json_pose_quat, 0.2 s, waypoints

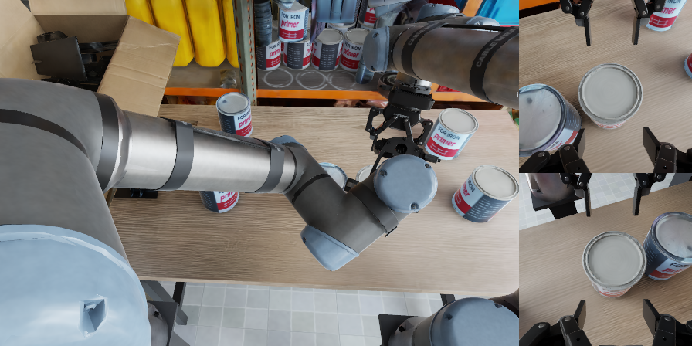R 427 -261 136, -48 17 -86, 33 94 0, 70. L 291 -211 137, 47 -17 -86, -33 -94 0, 71. Camera -109 4 754, 60 6 -80, 6 -100 -3
{"right": {"position": [0.427, -0.261, 0.136], "rotation": [0.259, -0.163, -0.951, -0.043], "gripper": 0.070}, "left": {"position": [0.291, -0.211, 0.137], "rotation": [0.044, 0.952, -0.162, 0.257], "gripper": 0.071}}

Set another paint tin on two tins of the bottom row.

{"right": {"position": [0.435, -0.281, 0.136], "rotation": [0.259, -0.212, -0.940, -0.060], "gripper": 0.076}, "left": {"position": [0.309, -0.220, 0.136], "rotation": [0.059, 0.940, -0.214, 0.259], "gripper": 0.076}}
